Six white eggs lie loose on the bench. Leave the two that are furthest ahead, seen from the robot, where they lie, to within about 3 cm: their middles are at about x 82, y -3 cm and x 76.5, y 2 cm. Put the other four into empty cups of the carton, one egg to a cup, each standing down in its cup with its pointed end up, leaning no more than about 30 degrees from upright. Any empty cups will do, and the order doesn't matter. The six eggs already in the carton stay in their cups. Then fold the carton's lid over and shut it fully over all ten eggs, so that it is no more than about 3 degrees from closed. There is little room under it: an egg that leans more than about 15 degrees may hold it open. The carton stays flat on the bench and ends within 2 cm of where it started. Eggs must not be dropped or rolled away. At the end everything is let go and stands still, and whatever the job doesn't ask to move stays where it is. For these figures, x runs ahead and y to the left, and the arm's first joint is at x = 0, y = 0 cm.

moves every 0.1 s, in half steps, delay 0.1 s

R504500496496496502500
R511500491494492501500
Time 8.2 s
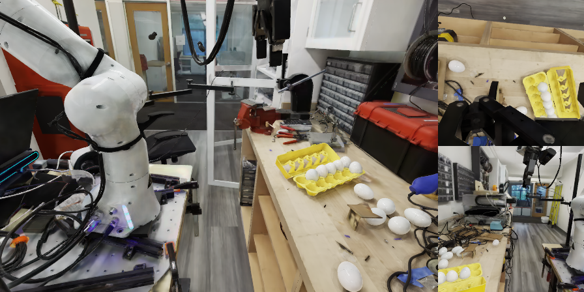C526 R526512369512599510488492599088e399461365

R520506482486484505500
R530508475479478506500
R543522466471470510500
R555534463467466511500
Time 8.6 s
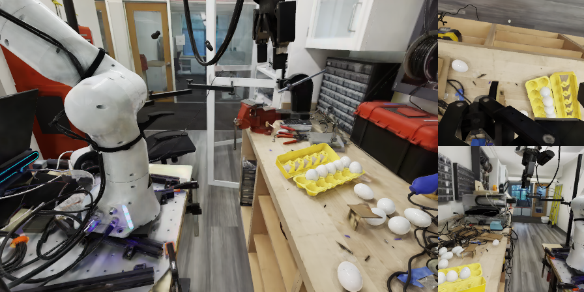C526 R528514367510599505482497598088e402459365

R564550459467464513500
R566562460467464515500
R557552467475470512500
R555556469477470512494
